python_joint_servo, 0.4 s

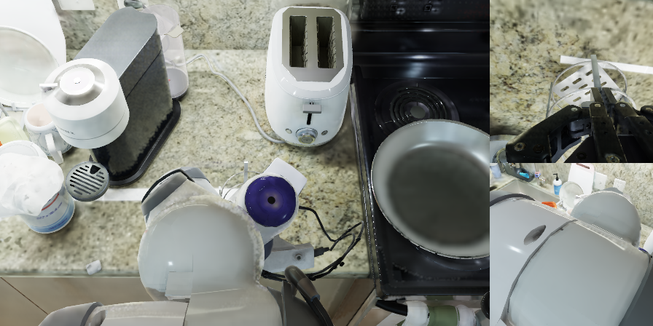R joints -7 20 3 -137 47 176 -58, 557 -82 106, 34 4 -94, -10 99 0, 8. Camera 138 -52 1047, 50 -2 -87, -3 -100 0
arm.servo_j([-0.117, 0.347, 0.059, -2.386, 0.829, 3.072, -1.010])
arm.gripper.move(0.008)

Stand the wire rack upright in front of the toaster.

arm.servo_j([-0.140, 0.374, 0.096, -2.396, 0.880, 3.128, -1.016])
arm.gripper.move(0.000)
